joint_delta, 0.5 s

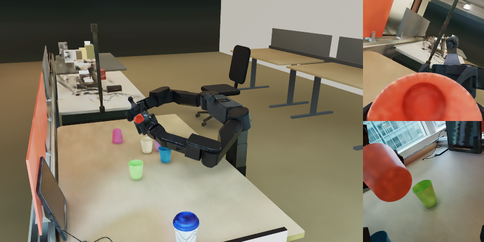R joints -86 52 90 -86 -115 30 14, 643 -134 216, 39 92 -2, 83 -37 -43, 89. L joints 76 -38 -72 83 110 -27 -15, 646 37 254, 27 -95 15, -90 -20 39, 76. Torso joints 180. Base. Camera 1053 1737 878, -33 -88 -34, -93 36 0

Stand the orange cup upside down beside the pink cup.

R574428431481534551353501 L446527552500500428615494
